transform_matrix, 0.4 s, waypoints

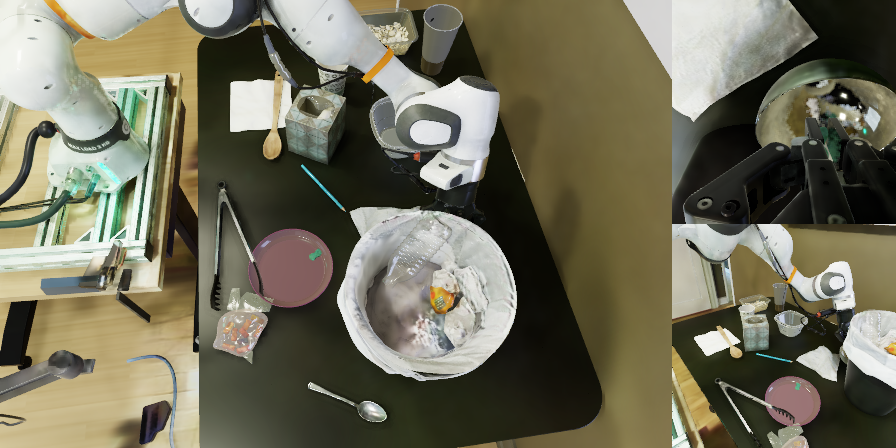R 720 -257 80, -7 -47 -88, 99 -17 1, 12. Camera 464 -661 994, 2 45 -89, 100 -6 0
matrix: 0.158 0.985 -0.068 0.720 0.867 -0.172 -0.467 -0.257 -0.472 0.015 -0.881 0.080; gripper: 0.012

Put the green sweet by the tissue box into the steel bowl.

matrix: 0.152 0.987 -0.048 0.724 0.871 -0.157 -0.465 -0.279 -0.467 0.029 -0.884 0.036; gripper: 0.000
